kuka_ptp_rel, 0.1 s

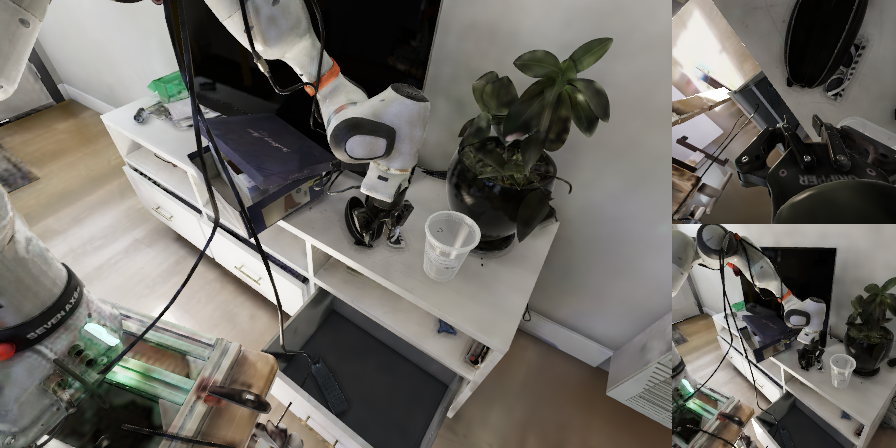R joints -14 48 -29 -107 34 140 80, 431 -400 591, -8 6 -100, 60 -79 -10, 44. Camera -113 -480 1203, 65 22 -72, 32 -95 0

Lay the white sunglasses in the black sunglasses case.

PTP_REL {A1 -0.65, A2 1.19, A3 0.18, A4 2.74, A5 0.70, A6 -0.95, A7 2.44}
